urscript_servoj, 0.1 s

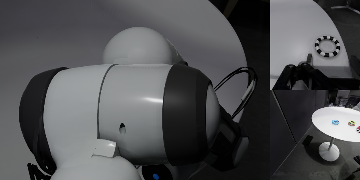R joints -10 36 -24 -128 -157 148 9, 450 -394 17, 45 -68 -58, -84 -55 0, 80. Camera 11 -14 950, 55 -19 -81, -33 -94 0
servoj([-0.1702, 0.6350, -0.4260, -2.2320, -2.7344, 2.5818, 0.1581])
rq_move(24)

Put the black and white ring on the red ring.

servoj([-0.1724, 0.6358, -0.4222, -2.2302, -2.7322, 2.5739, 0.1495])
rq_move(23)
